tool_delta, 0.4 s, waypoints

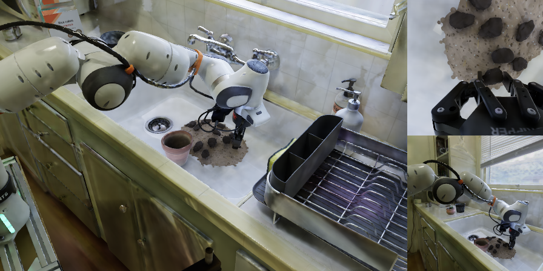R 117 869 1031, -12 98 16, 21 -13 97, 38. Camera 918, 0 63 78, 100 0 0

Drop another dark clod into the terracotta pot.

R583468438503503500462
